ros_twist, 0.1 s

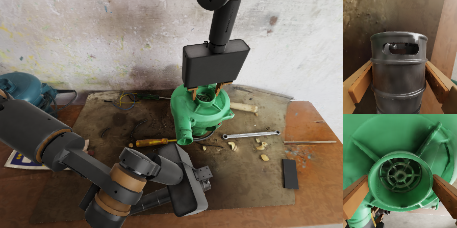R 593 -98 184, 0 0 -100, 21 -98 0, 62. L 373 -70 61, 8 -43 -90, -95 -30 6, 50. Base. Head 0 55. Camera 273 1 541, 57 0 -82, 0 -100 0

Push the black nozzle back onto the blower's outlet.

right_twist: {linear: {x: 0.000, y: 0.000, z: 0.000}, angular: {x: 0.00, y: 0.00, z: 0.00}}
right_gripper: {position: 0.021}
left_twist: {linear: {x: 0.011, y: 0.009, z: 0.049}, angular: {x: -0.13, y: 0.12, z: 0.65}}
left_gripper: {position: 0.009}
cmd_vel: {linear: {x: 0.000, y: 0.000}, angular: {z: 0.00}}
head: {pan: 0.00, tilt: 0.00}
